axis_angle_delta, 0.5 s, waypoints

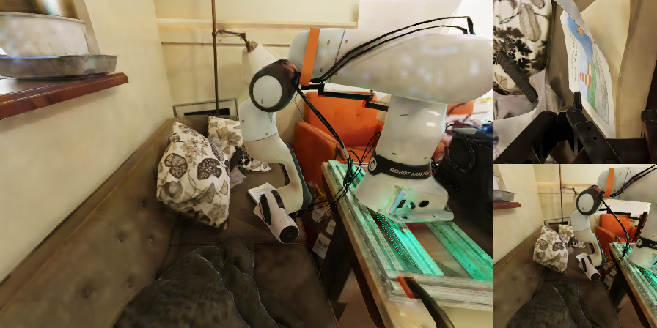R 336 -281 -576, 28 -88 -38, -21 33 -92, 45. Camera 329 484 78, 10 -86 -50, -99 -12 0

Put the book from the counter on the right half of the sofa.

position: -1.1 5.3 1.2; rotation: 0.93 0.05 0.36 3.1; gripper: 4.5
